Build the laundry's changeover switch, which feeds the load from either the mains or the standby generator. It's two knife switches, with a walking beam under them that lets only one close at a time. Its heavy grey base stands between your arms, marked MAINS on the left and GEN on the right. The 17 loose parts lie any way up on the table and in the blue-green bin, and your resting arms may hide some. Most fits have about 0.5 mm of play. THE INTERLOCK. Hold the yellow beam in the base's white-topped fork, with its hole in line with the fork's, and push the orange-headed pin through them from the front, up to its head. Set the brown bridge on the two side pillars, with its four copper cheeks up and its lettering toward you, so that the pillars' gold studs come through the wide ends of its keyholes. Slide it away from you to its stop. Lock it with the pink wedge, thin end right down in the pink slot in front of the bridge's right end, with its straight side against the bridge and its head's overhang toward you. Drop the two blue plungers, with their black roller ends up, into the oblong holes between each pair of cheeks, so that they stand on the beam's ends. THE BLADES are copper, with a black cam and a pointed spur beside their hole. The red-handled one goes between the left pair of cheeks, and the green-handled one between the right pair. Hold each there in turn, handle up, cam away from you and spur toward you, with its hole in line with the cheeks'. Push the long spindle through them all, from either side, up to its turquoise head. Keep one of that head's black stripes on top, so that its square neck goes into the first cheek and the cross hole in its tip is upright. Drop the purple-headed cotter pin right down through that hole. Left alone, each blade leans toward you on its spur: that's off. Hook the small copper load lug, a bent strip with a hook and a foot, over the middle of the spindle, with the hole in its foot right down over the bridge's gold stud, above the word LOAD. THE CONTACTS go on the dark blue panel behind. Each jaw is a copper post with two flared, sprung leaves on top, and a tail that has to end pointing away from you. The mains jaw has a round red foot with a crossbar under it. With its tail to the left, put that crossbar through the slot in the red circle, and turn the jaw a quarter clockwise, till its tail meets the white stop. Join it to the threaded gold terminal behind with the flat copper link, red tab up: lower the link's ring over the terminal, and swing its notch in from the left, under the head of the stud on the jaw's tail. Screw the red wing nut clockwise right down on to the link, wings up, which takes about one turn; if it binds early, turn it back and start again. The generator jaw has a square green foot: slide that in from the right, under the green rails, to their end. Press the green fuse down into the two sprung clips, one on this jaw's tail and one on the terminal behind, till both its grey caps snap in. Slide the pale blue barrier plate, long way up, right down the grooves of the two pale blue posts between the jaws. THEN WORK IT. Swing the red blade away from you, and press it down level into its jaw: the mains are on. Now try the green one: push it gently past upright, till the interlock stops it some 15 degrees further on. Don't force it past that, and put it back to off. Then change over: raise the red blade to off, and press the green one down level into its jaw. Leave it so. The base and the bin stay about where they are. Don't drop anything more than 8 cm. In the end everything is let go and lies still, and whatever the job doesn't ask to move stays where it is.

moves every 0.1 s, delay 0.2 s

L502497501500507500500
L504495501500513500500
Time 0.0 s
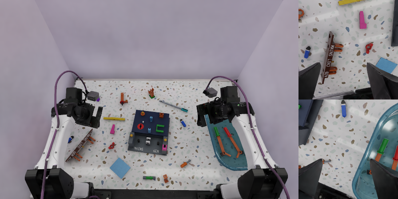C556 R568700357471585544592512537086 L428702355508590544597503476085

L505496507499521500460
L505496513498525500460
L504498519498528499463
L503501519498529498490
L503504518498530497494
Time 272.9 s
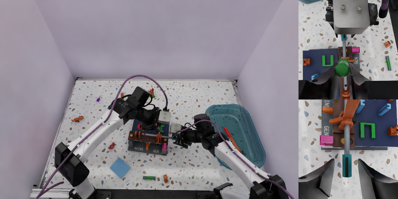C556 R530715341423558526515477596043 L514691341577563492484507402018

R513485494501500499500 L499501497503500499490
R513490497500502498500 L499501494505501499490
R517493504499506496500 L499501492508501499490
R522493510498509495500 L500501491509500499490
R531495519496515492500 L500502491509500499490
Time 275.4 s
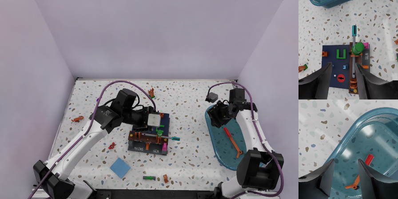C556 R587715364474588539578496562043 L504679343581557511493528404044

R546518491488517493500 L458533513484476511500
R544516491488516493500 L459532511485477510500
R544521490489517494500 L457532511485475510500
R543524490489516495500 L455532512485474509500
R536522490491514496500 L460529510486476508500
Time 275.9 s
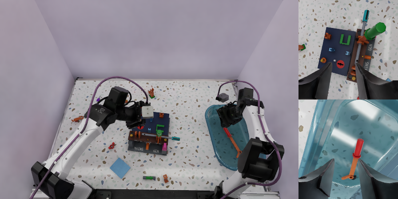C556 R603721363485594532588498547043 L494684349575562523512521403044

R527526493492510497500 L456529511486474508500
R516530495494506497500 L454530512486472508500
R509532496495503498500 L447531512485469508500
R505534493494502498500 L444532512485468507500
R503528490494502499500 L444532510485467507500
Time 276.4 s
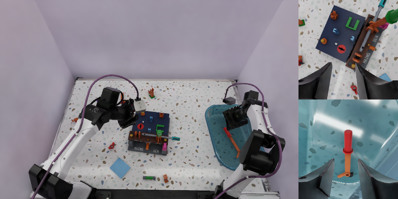C556 R611730362489596526593500537043 L481690355565567534535513407044

R503519490495502498500 L445531507486467506500
R504511492497502498500 L446530504486467506500
R504509491497502498500 L448528502487469505500
R503509490497502498500 L457524500488474504500
R503509490496502498500 L463524498489477504500
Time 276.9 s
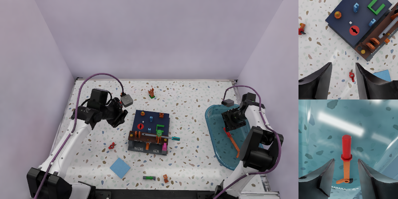C556 R612735362489596524593501536043 L464696359550573546562507422044

R502507491497501499500 L468524496489480504500
R502503495 L470524495489482504500
R501502497 L472523495489483504500
L477520495490486503500
L479520494490487503500
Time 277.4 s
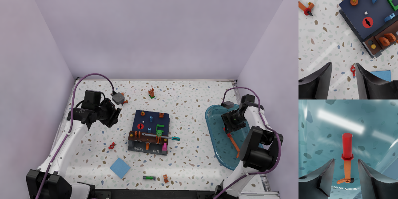C556 R612737360490597521593502536043 L456700361542576551574504433044

L480520493490488503500
L479522493490488503500
L479522493489488503500
L479522493489487504500
L481520493490489504500
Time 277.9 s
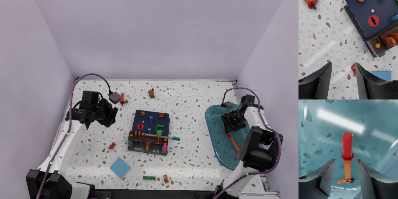C556 R612737360491597521593501535043 L453701361539576552578502438044

L484520492490490504500
L485520492490491503500
L486519492490492503500
L487519492491492503500
L487519492491492503500
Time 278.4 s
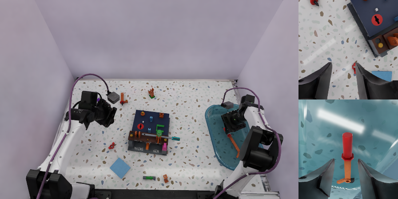C556 R612737360491597521593501535043 L452702361537577552580502440044

L489518492491493503500
L492513493493495502500
L496509494494497502500
L498506495496499501500
L500503497
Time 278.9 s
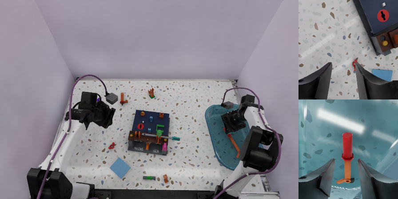C556 R612737360491597521593501535043 L448706360531581550584501446044

hold
hold
L501499501
L501498501
L501498501
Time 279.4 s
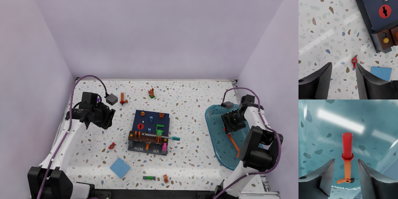C556 R612737360490597521593501536043 L448707359531582548584500446044

L501499501
L501498501
L501498501
L501499501
L501499501
L501499501
L501499501
L501499501
L501499501
R499506504501501499500 L501499501
R498512508
R498516510502501499500
R499517510
R497519508
R496521506
R495521503
R496521503
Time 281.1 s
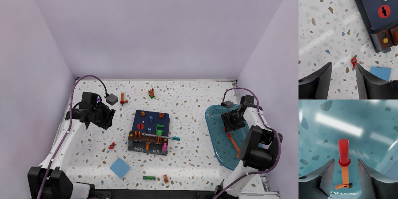C556 R612740363492596525594499534043 L448707359531582548584500446044

R497517502
R497517502
R496517501
R496515501
R496514500
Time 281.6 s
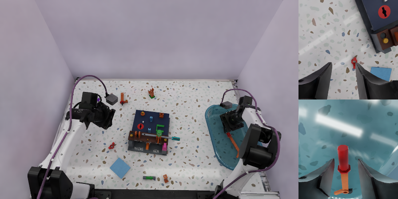C556 R612742364492596525594499534043 L448707359531582548584500446044

R496512500
R496511500
R496511499
R496511499
R497510499
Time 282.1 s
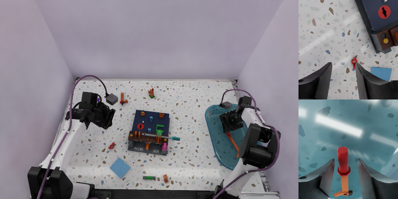C556 R612743364492596525594499534043 L448707359531582548584500446044

R499507498
R501503499
hold
hold
hold
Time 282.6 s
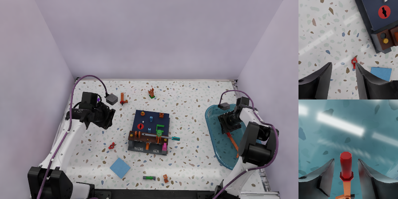C556 R611746364491597523594501534043 L448707359531582548584500446044

hold
R501499500501500499460
R500499500501500500460
R500499500501500500470
R500499500501500500483
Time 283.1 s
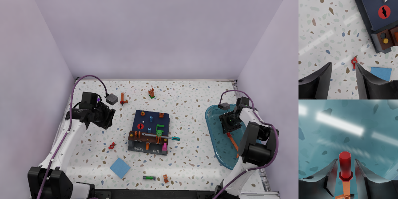C556 R611746364492597523594500534018 L448707359531582548584500446044

R500499500501500500483
R500499500501500500483
hold
hold
hold
hold
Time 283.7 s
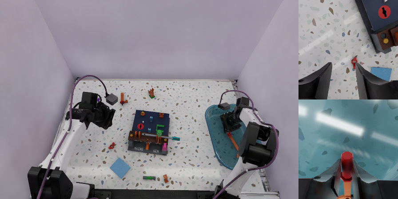C556 R611746364492597524594500534018 L448707359531582548584500446044

hold
L504497502503501501487
L508494504505503501487
L516489509509504500491
L523484513512506498500
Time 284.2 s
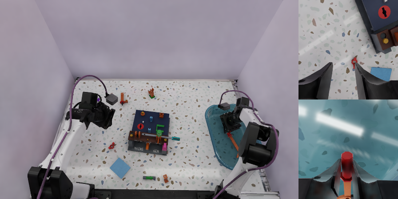C556 R611746364492597524594499534018 L449706360531581549584500445032

L531480516514507496500
L536476517516507495500
L533476515514506494500
L536474513514506493500
L538473511514506492500
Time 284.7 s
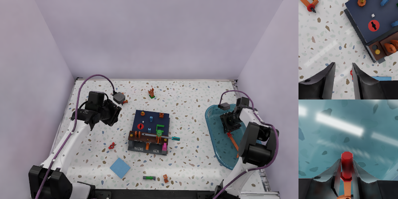C556 R611746364492597524594499534018 L461702364540574555577506436031

L543470510514507490500
L535474508512505491500
L534473506511505490500
L535471504511505490500
L543469501512507489500
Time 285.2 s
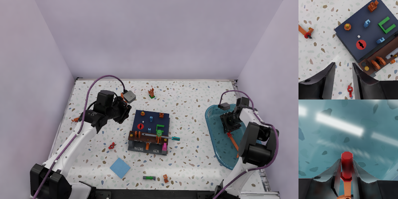C556 R611746364492597524594499534018 L473696367550564559571510430031

L535472500510506490500
L534470500510506489500
L535469498510506489500
L541466496511507488500
L535470495509506489500
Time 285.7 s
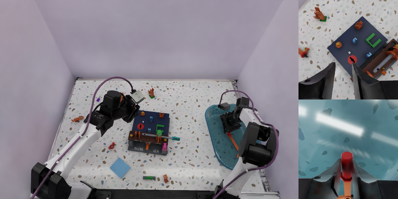C556 R611746364492597524594499534018 L486690366560553560564512424031

L534468494509506489500
L533466493509506488500
L539463490510508487500
L532467491508507488500
L531465490508507488500
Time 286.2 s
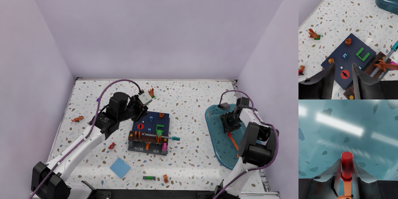C556 R611746364492597524594500534018 L500684362571542556556514418031

L531464489508507487500
L537460484509508486500
L532464486508507487500
L530463485507507487500
L528462484507507486500
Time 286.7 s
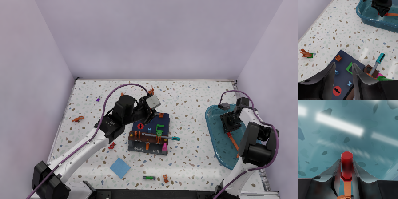C556 R611746364492597524594500534018 L512676356581530550548515413031

L532460480507508486500
L527464482506507487500
R500497500 L526463481506507487500
R500495499 L525462480506507486500
R499492499 L529459474506508485500
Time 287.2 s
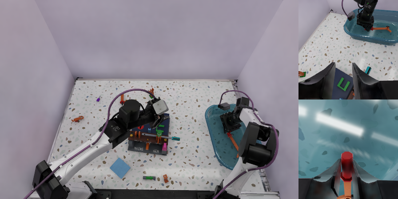C556 R611746364492597524594500534018 L522669349588519543540516410031

R499492499 L524464478505507487500
R500487499 L522461479505505485500
R501482499501500499490 L522459480504503483500
R501478499 L524457478504502482500
R498472504503500499490 L527476479498498483500
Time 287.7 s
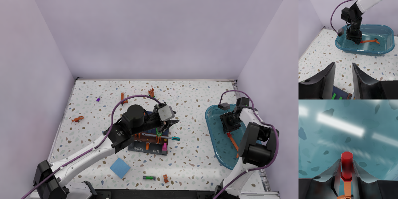C556 R610746363491597523594501534018 L531660340594506535533518407031

R495469507505500499490 L526496486492493486500
R494469510506500500490 L524513493487490489500
R486464513508499501490 L521534499483487492500
R477461516510498502490 L517542503482485493500
R472460516511497502490 L512542505482484493500
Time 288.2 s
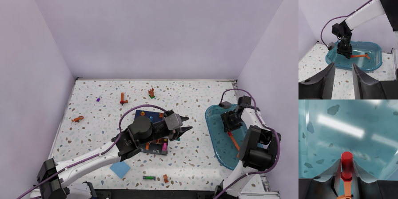C556 R609739363490596527594500534018 L542658330594495534534509406031

R467457515512496503490 L509538504483483493500
R466457512512496504490 L506534503484483492500
R465458509512497504490 L504534501485483492500
R472467507509498504490 L502526502488485492500
R471469504508498504490 L499528501488485492500
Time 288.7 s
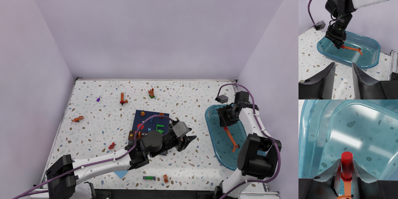C556 R598726368485591540592498540018 L547675328588500547547492412031

R469470501507497505490 L497529500488484492500
R465467499508496505490 L496534497487483491500
R470471499507497505490 L497529498489486493500
R470470496508497505490 L494530498489485492500
R469472494508496506490 L490529497489484491500
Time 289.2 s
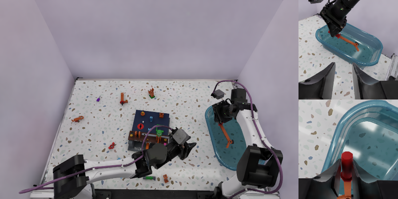C556 R586714369478584549589498545018 L548688325581504558558480421031

R465470492508495506490 L488534493488482490500
R470474495507496505490 L490529494490485492500
R470473496508496506490 L486529495491484491500
R469474494509495507490 L482528495491482490500
R464471493510494508490 L478533492490481489500
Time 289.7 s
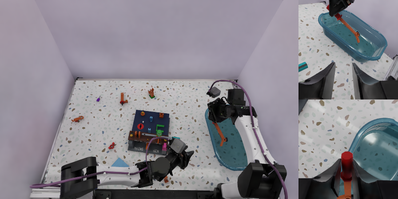C556 R576703366470577556587498549018 L546699321573507568567470432031

R470474496510495507490 L483527493492484491500
R468476498512494508490 L479526493492484491500
R467482498513494509490 L476525493493484490500
R461485495514492510490 L472532487492483490500
R469484500512494508490 L478527491494487492500
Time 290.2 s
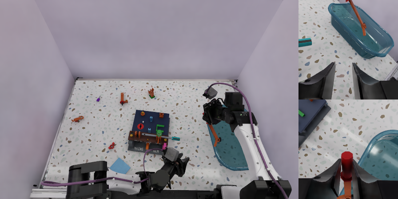C556 R565697360460569559583500556018 L540710316563508578573461445031

R468485499514493509490 L486524496495490494500
R466489496514492510490 L492520501496494496500
R462496490513491511490 L495523501497496498500
R459495485514489512490 L496524506497496500500
R460492486516489513490 L497521512498495501500
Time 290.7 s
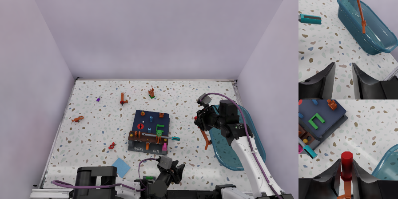C556 R553698353447559560576503565018 L537719312558509581575455451031

R462493485515489514490 L498516517498495501500
R464494482514488514490 L499509515499495499500
R465494480514488514490 L500503511499496498500
R467495479513488513490 L502499506499497497500
R475491488511492510490 L502497504499498497500
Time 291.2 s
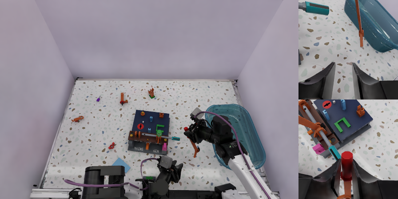C556 R540702342431545557565505576018 L536726315555513582578459454031

R480490492510493509490 L501497504499498497500
R483491495508495508490 L501498504499498497500
R484497492507494507490 L500498504499498497500
R485496492506495506490 L500499504499498498500
R488493498506496505490 L499500503
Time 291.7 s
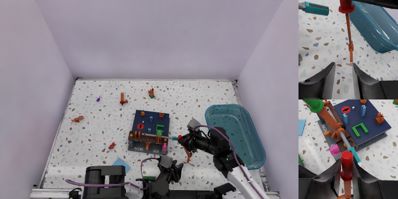C556 R534705334422535552556505582018 L537725315555512582578457454031

R490492500505498505490
R492492501504498504490
R492495499504498504490 L498502500
R492495498504498504490 L498502500
R492496498504498504490 L499502500
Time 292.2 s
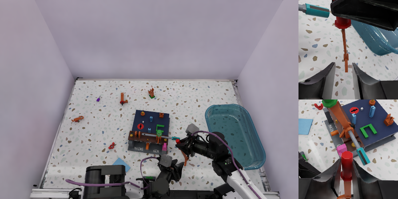C556 R532707331419532549553505585018 L537725315555511583577455455031

R492495498503498503490
R493493501503498503490
R494492503503499503490
R495492505503500502490
R495492505503500502490
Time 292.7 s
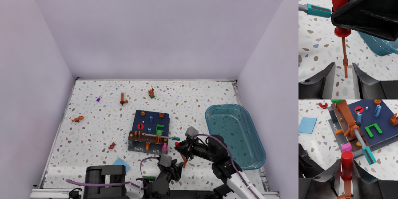C556 R530708329417530547551506586018 L537725316554512583578455456031

R496491505503500502490
R496491506503500502490
R496492505503500502490
R497493504503500501490
R498494503
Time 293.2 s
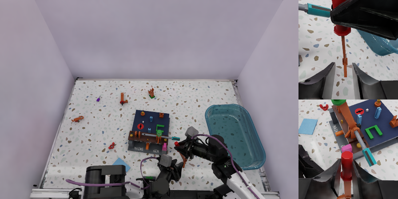C556 R530707329416528547550505586018 L537725316554512583578456456031

R500497503
R500498503
R501498503
R501497502
R501496502
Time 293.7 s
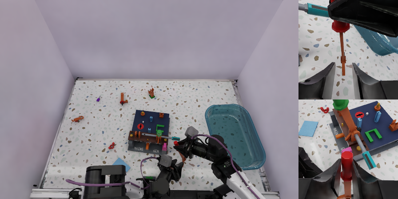C556 R529707329416527547550505587018 L537725316554512583578456456031

R501496502
R500497502
R500498501
hold
hold
